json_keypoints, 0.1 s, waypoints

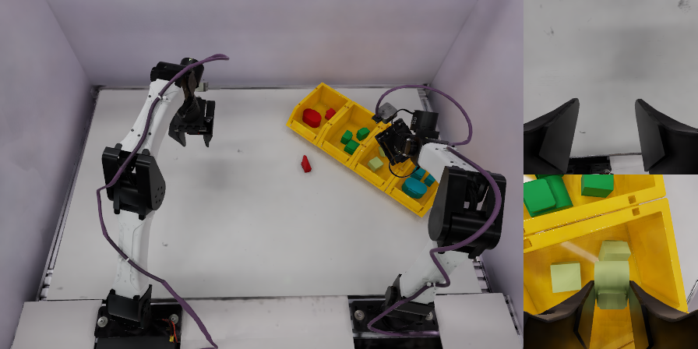R 448 -373 72, 68 12 -73, 48 -82 31, 31. L 440 186 134, 19 -5 -98, -6 -100 4, 60. Camera -149 25 952, 51 -2 -86, -2 -100 1
{"right": {"points": [366.7, -387.4, 159.1, 435.4, -352.0, 63.7, 460.3, -393.9, 79.9]}, "left": {"points": [417.8, 191.9, 252.1, 438.1, 146.5, 135.8, 442.6, 226.1, 132.9]}}

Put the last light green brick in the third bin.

{"right": {"points": [364.5, -381.1, 147.8, 429.4, -340.3, 50.5, 460.0, -390.0, 69.4]}, "left": {"points": [417.5, 193.1, 251.1, 437.6, 146.8, 135.1, 442.6, 226.6, 131.7]}}
